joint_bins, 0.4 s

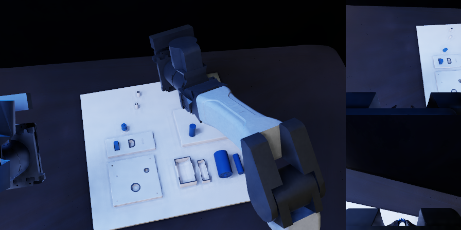R joints 16 136 106 4 0 0, 629 -73 95, 87 24 -43, 27 -96 0, 13. L joints -9 81 73 -43 -6 -7, 346 210 190, 63 1 -78, 2 -100 0, 23. Camera -3 3 823, 57 -9 -82, -15 -99 0

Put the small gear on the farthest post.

140 148 158 136 127 127 0 128 128 128 128 128 128 78
